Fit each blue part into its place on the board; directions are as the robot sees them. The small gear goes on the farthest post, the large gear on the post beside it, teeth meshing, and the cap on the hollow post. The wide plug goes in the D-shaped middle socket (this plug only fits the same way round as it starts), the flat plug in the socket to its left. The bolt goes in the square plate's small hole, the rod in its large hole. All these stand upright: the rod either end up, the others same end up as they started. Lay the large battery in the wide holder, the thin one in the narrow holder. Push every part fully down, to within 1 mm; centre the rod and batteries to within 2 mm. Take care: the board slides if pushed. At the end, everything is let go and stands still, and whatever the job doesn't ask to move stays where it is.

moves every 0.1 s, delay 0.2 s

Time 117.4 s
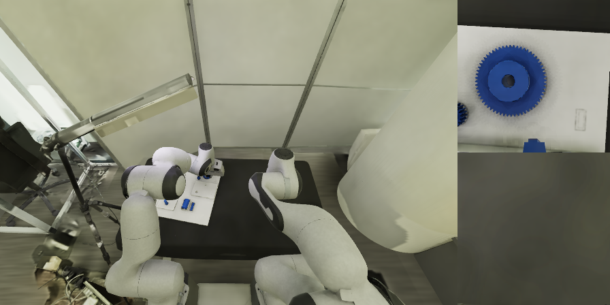C549 R552703360500600501600500506078e559617244 L466762421497600499599503488012e438638334

L462499485497503501490
L458498485497503501490
L466498487498503501490
L464498487498503501490
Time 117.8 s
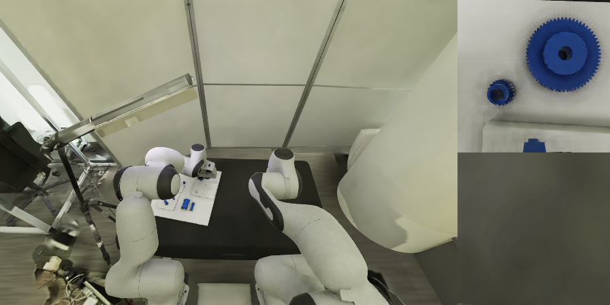C549 R552703360500600501600500506078e559617244 L454763417495600496599504487012e434636332

L462498486498504501490
L457498485497504502490
L464499487498504501490
L463498487498503501490
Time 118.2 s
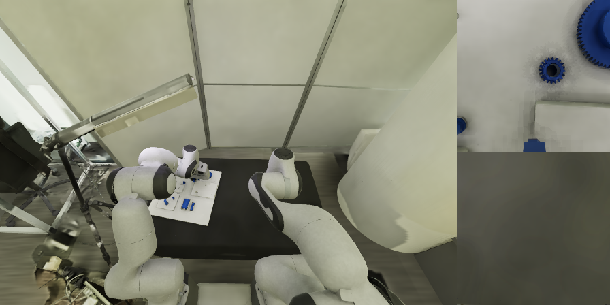C549 R552703360500600501600500506078e559617244 L442762414493600494599506486012e431634330

L462498487498503501490
L458498486498504502490
L465499488498504502490
L465500488499503501490
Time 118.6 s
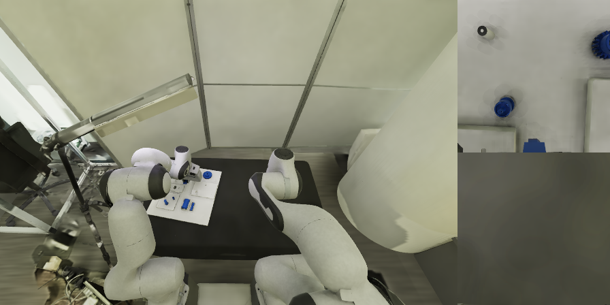C549 R552703360500600501600500506078e559617244 L430762411492599492599507485012e427633328

L467501489
L469502490
L475502492
L482507494501503499490
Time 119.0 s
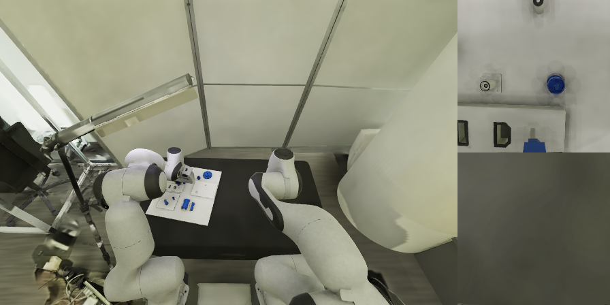C549 R552703360500600501600500506078e559617244 L420762408490599490598508484012e425632327

L489511496501503499490
L493514497501503499490
L496514499501503499490
L498515502501503499490
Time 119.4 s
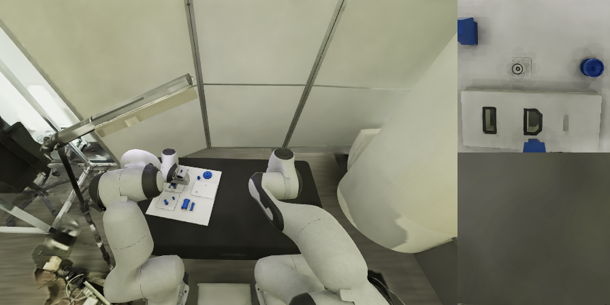C549 R552703360500600501600500506078e559617244 L415764406490599490598509484012e423632326

L499516504501502499490
L499514505
L499514506
L500513507
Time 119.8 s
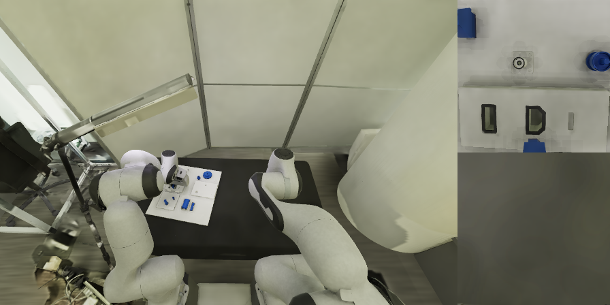C549 R552703360500600501600500506078e559617244 L414766405490599490598509484012e422632327

L500513508
L500512508
L500512509
L499512510
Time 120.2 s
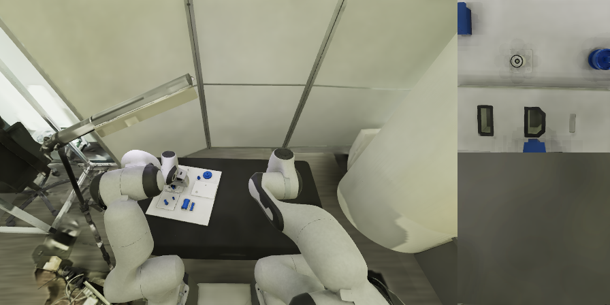C549 R552703360500600501600500506078e559617244 L414767405490599490598508483012e422633328

L499512510
L499511510
L500511510
L500510509
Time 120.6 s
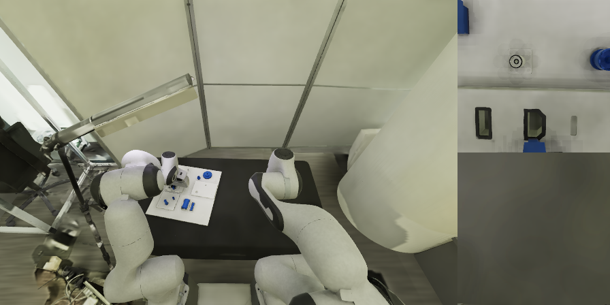C549 R552703360500600501600500506078e559617244 L414768405490599490598508483012e422634328

L500509509
L500509509
L500508509
L500508508
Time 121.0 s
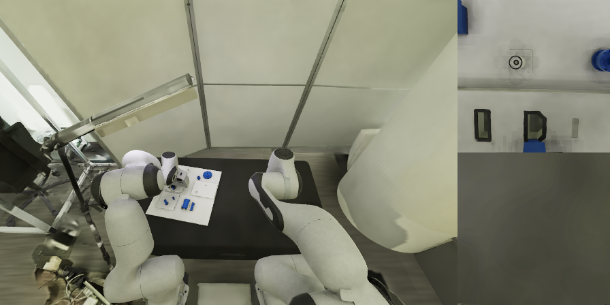C549 R552703360500600501600500506078e559617244 L414768406490599490598508483012e422634329

L500506506
L500504503
L500502501
L499502501
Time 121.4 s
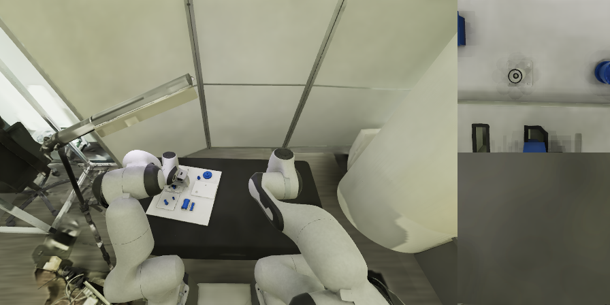C549 R552703360500600501600500506078e559617244 L414770407490599491598508483012e422636330

L499502501
L501503502
L502503503
L503503504
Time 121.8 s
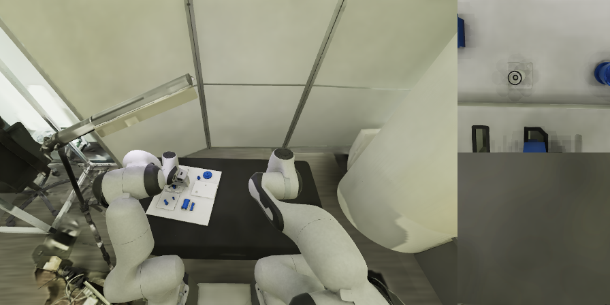C549 R552703360500600501600500506078e559617244 L414770408490599491598508482012e422636330

L505503504
L506503504
L507503503
L506501502
L506499502
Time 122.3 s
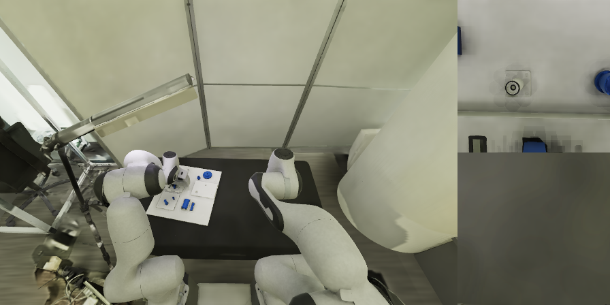C549 R552703360500600501600500506078e559617244 L414771409490599491598508482012e422637331

L507499503
L507500503
L505501501501500498490
L502501500502500497490
L501501498504500496490
L499501497505500494490
L498501496506499493490
L497501496506499492490
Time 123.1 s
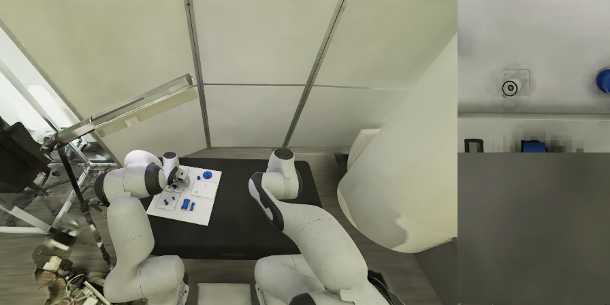C549 R552703360500600501600500506078e559617244 L414772409491599492598507481012e421637331

L497501496506499492490
L497502496506499492490
L498503495504498494490
L499505495503498495490
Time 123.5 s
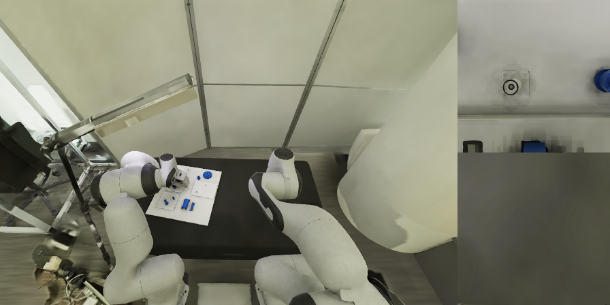C549 R552703360500600501600500506078e559617244 L414772408496600497598503481012e419637331

L499507495501498496490
L500509495501498497490
L500509495501498497490
L500509495501498497490
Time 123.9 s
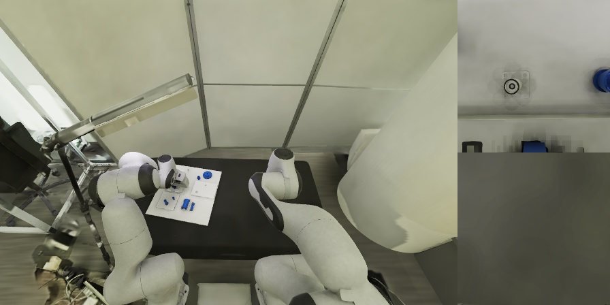C549 R552703360500600501600500506078e559617244 L414772408498600499598502481012e417637330

L500509495500498497490
L500508495500498497490
L500508495500498497490
L500508495500498497490
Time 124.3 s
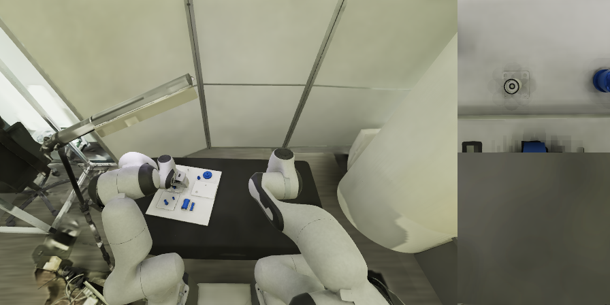C549 R552703360500600501600500506078e559617244 L414772408498600499598502481012e417637330

L500508495500498497490
L500508495500498497490
L500504497500499497490
L500500500500500497490
L500499500
hold
L500499500500499497514
L500499500500499497510
L500499500500499497510
hold
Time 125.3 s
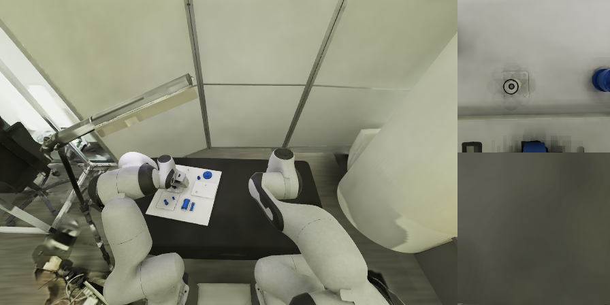C549 R552703360500600501600500506078e559617244 L414772409498600499598502480022e417637330

L503498499
L504497499
L504487499
L502477498
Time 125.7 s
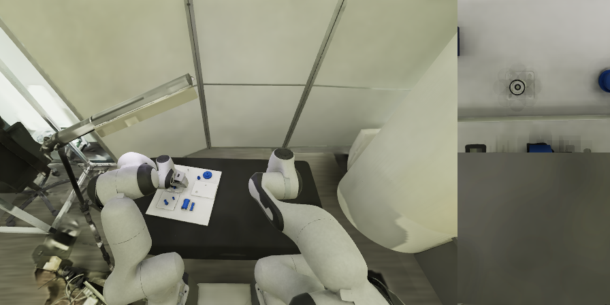C549 R552703360500600501600500506078e559617244 L414773409500600499598500481022e416637330

L495461505
L488448510
L477454521498499502500
L470466529
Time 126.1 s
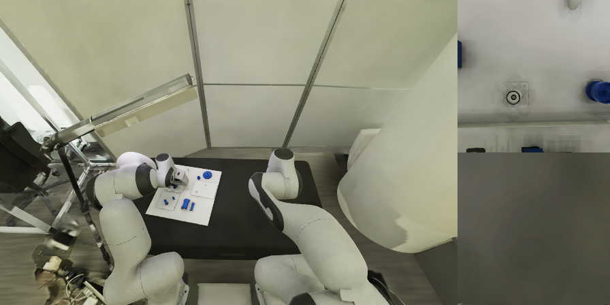C549 R552703360500600501600500506078e559617244 L414767411502600501598498481022e416635329

L471482529
L475495526
L484502517
L492506509
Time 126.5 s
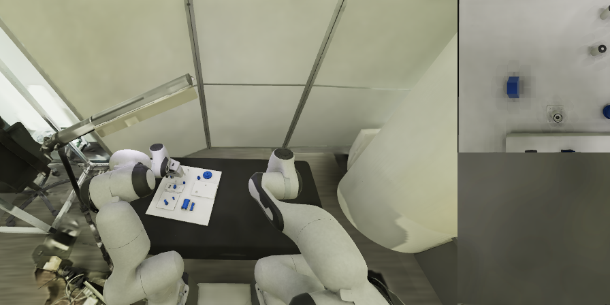C549 R552703360500600501600500506078e559617244 L405757420500600502598500482022e415634327

L497505503
L499503500
hold
L499499499
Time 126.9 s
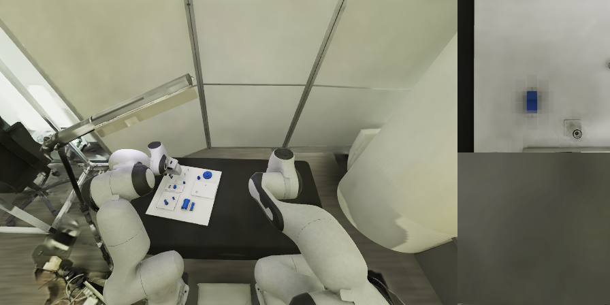C549 R552703360500600501600500506078e559617244 L404759422501600501598499482022e413636329

L499498499
hold
hold
hold
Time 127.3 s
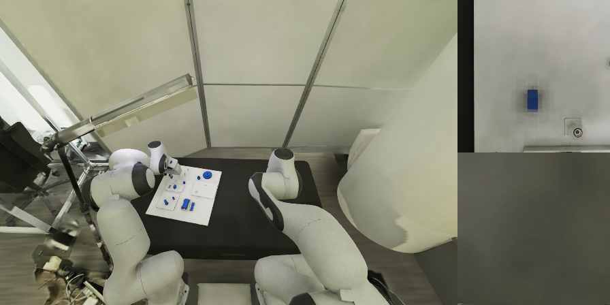C549 R552703360500600501600500506078e559617244 L403759422501600499598499482022e413636329

hold
hold
hold
hold
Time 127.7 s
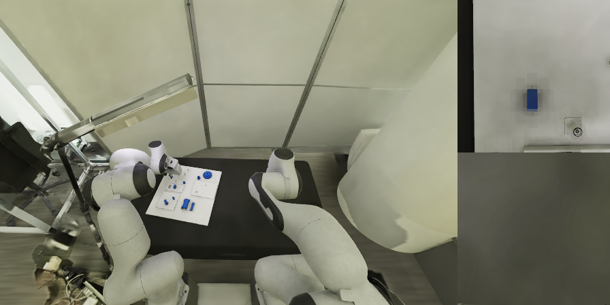C549 R552703360500600501600500506078e559617244 L403759422500600499598500481022e414637329

L501506507
L503512514
L504520518
L504525518
L503527516
L501525514
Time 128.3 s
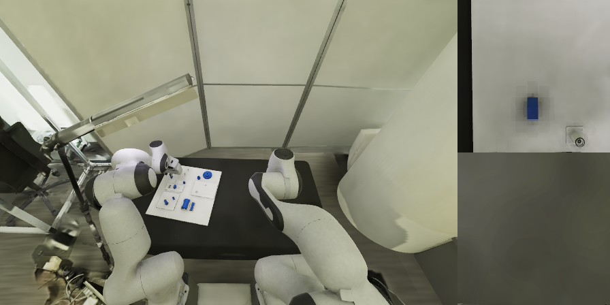C549 R552703360500600501600500506078e559617244 L404761425500600499598500481022e414639332

L500520513
L499516510
L499513508
L499512507
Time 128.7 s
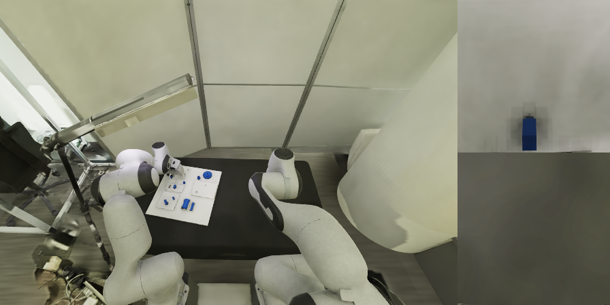C549 R552703360500600501600500506078e559617244 L405768427501600498598499481022e413644335

L499512506
L499513506
L499511505
L500508505503499501500
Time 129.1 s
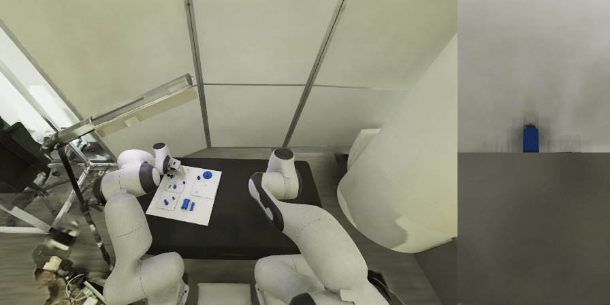C549 R552703360500600501600500506078e559617244 L405770428501600497598498481022e413646337

L500506505503499501500
L499504505503499501500
L499503505
L499503505
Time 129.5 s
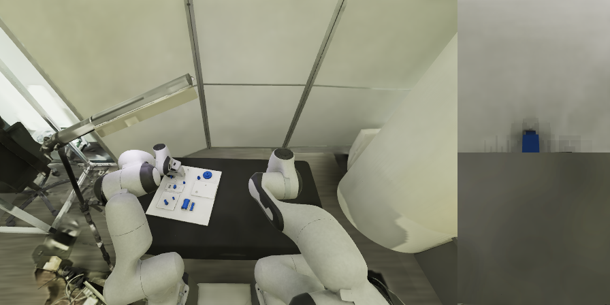C549 R552703360500600501600500506078e559617244 L405772428501600497598498481022e413647337

L499503504
L499502502
L499502501
hold
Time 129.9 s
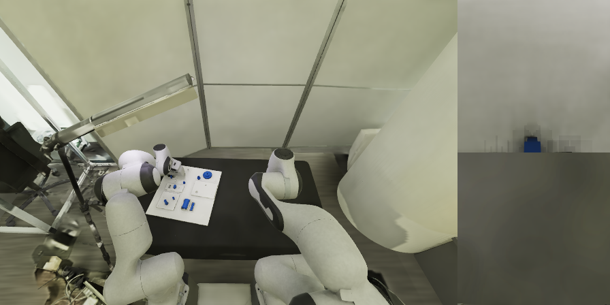C549 R552703360500600501600500506078e559617244 L405772429501600499598499482022e413647338

hold
hold
hold
L500499500500500500478
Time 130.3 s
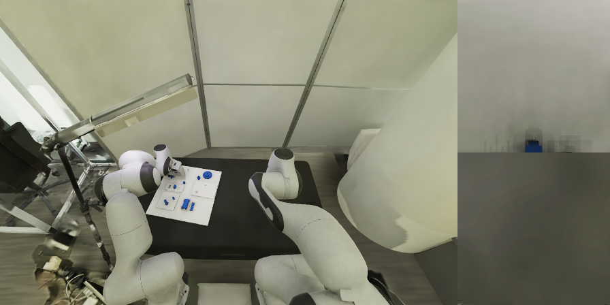C549 R552703360500600501600500506078e559617244 L405772429500600500598500482022e413648338

L500499499500500500478
L500499499500500500491
L500499499500500500491
L500499499500500500491
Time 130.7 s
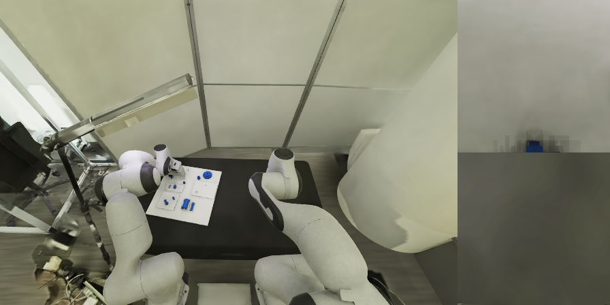C549 R552703360500600501600500506078e559617244 L404772429500600500598500482009e413647337

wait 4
L500488499
L500477499
L500468490498500502491
L501461480496500505491
L503469463493500507491
L504478450493500508491
L505489443493499508491
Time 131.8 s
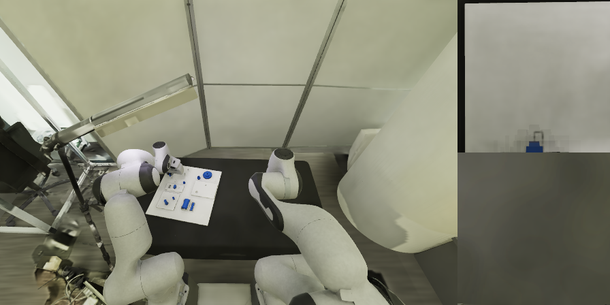C549 R552703360500600501600500506078e559617244 L403765428497600499598503482009e414643335

L504496443493499507491
L503498451495499505491
L502503463497500503491
L502507473
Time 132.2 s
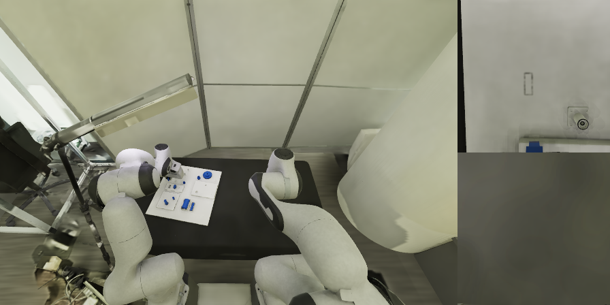C549 R552703360500600501600500506078e559617244 L404764415491599492598508482009e417637331

L502509480
L502507485
L502507491
L502506495
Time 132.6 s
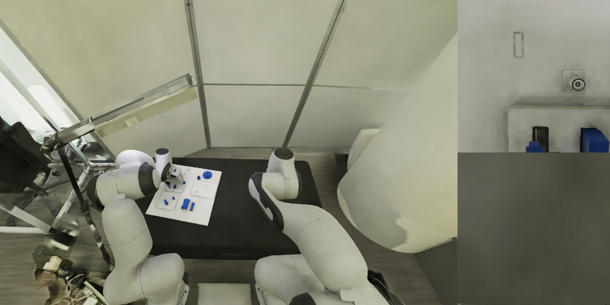C549 R552703360500600501600500506078e559617244 L405767410490599491598508482009e418636329

L501505497
L501506498
L501508498
L501508499
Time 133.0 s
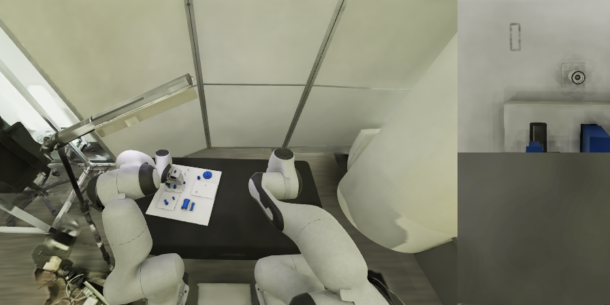C549 R552703360500600501600500506078e559617244 L405768409490599491598509482009e418636329

L501508500
L501507500
L501506501
L501506501
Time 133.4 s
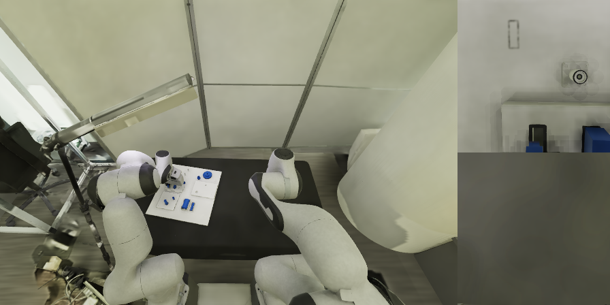C549 R552703360500600501600500506078e559617244 L405769409490599491598508482009e418636330

L501506502
L501505502
L500505502
L500504502
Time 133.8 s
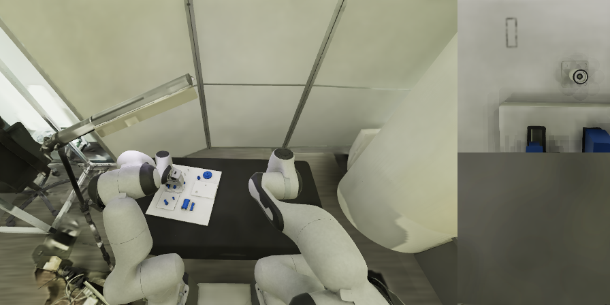C549 R552703360500600501600500506078e559617244 L405770409490599491598508482009e418637330

L500503502
L500503502
L501503502
L500502502
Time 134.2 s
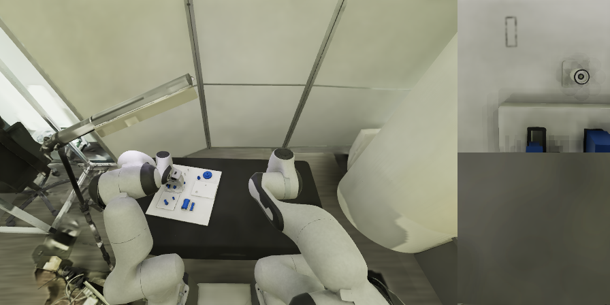C549 R552703360500600501600500506078e559617244 L405770409489599491598509482009e418637331

L500502501
L500502500
L500502500
L500502500
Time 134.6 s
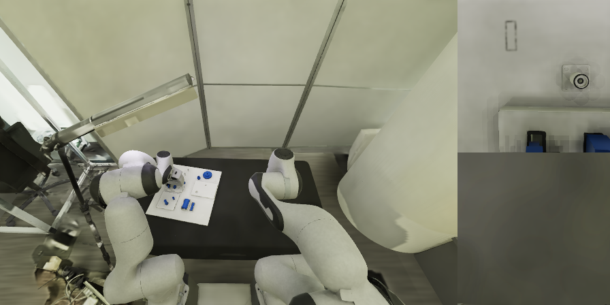C549 R552703360500600501600500506078e559617244 L405770410489599492598510482009e419637331

L501503501
L503503502
L504503503
L505503503
L506504503
L507503503
L506502502
L507500502
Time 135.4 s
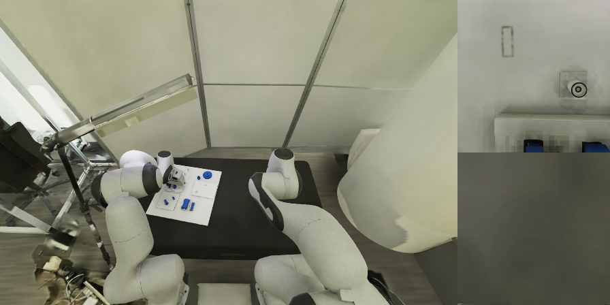C549 R552703360500600501600500506078e559617244 L405772410489599491598510482009e419638332

L508500503
L508500503
L505501502501500499492
L502502500502500497492
L501502499503500495492
L499502498504500494492
L498502497505500492492
L497502497506501491492
L497502496506501490492
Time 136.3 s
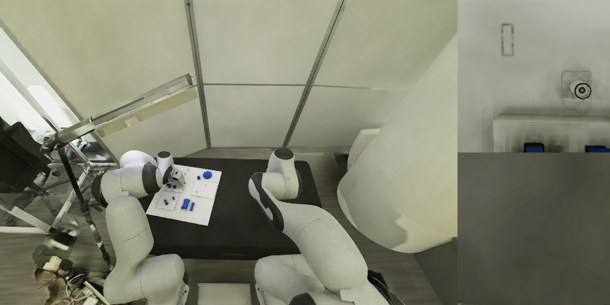C549 R552703360500600501600500506078e559617244 L405772410490599493598508482009e417639332

L497502496506501490492
L498503496505500492492
L499504496503500494492
L499506496502500496492
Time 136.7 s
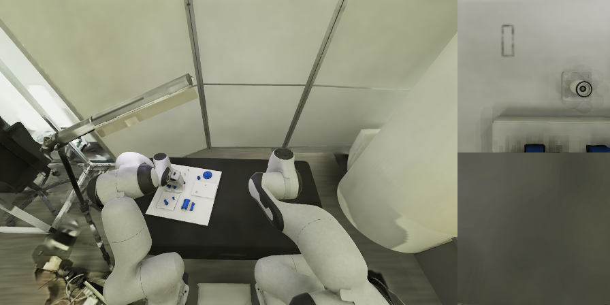C549 R552703360500600501600500506078e559617244 L405773410497600497598503483009e415639331

L500508496501501497492
L500508496501501497492
L500508496501501497492
L500508496501501497492
L500508496501501497492
L500508496501501497492
L500508496501501497492
L500508496501501497492
L500508496501501497492
L500504498501500497492
L500500500501500497492
L500499500501500497492
L500499500501500497492
L500499500501500497514
L500499500501500497510
L500499500501500497510
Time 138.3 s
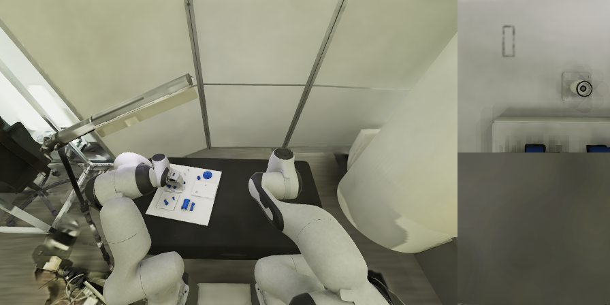C549 R552703360500600501600500506078e559617244 L405773410497600498598502483009e414639331

L500498500501500497500
L500498500501500497500
L501498499
L501486499
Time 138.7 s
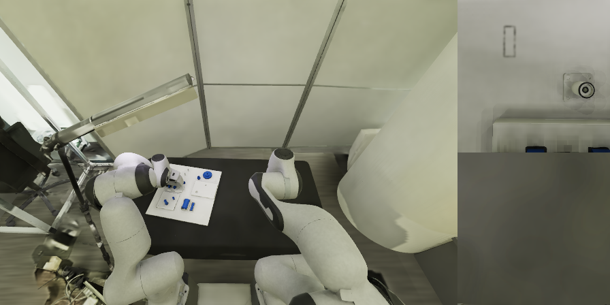C549 R552703360500600501600500506078e559617244 L405773411499600499599501484019e413639331

L502474499
L514460499
L526447497
L545455494498501501510
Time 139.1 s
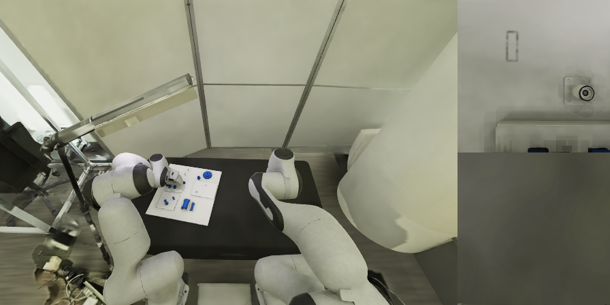C549 R552703360500600501600500506078e559617244 L405771412501600501599499484019e413637329

L559467490498501502510
L557481486497500502508
L549491485497499502500
L529494486497499502500
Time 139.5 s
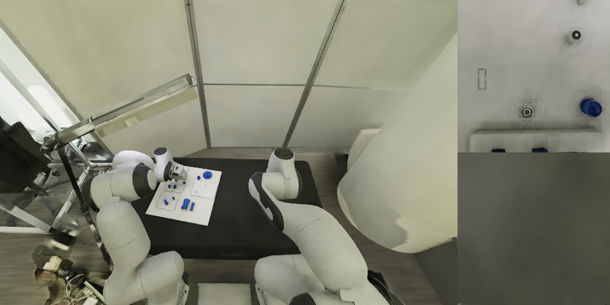C549 R552703360500600501600500506078e559617244 L419761415502600502598498481028e417633326

L511494487498498502500
L501493488498498503500
L498493489498497503500
L498493489498497503500
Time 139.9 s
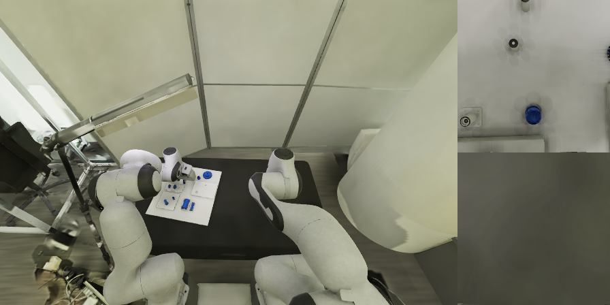C549 R552703360500600501600500506078e559617244 L426761414503600501598498480028e421632327

L498493489498498503500
L499493490498499503500
L500493493
L501495496
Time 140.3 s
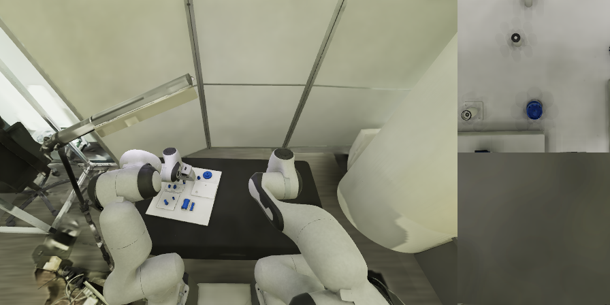C549 R552703360500600501600500506078e559617244 L426761412502600500598498482028e421631326

L501498498
L500500500
L498502501
L498503502
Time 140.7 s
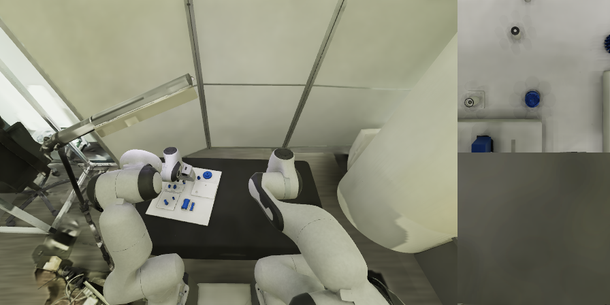C549 R552703360500600501600500506078e559617244 L427759411500600499598500482028e422630324

L499503502
L500503502
L501502502
L501502502
